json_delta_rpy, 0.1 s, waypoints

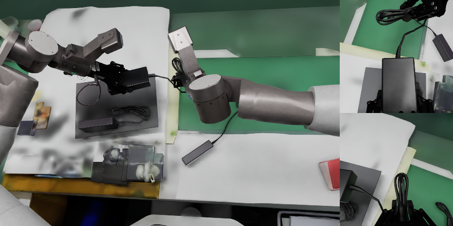R 491 32 268, 65 28 -71, 40 -92 0, 19. L 470 207 268, 15 -55 -82, -97 -25 0, 59. Camera 148 -1 832, 35 11 -93, 4 -99 -10

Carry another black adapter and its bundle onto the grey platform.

{"right": {"position": {"x": 1.9, "y": 34.5, "z": -8.2}, "rotation": {"roll": -0.3, "pitch": 0.0, "yaw": 5.9}, "grip": 0.00}, "left": {"position": {"x": -1.9, "y": 30.0, "z": -10.7}, "rotation": {"roll": -0.3, "pitch": 0.2, "yaw": -0.7}, "grip": 0.26}}
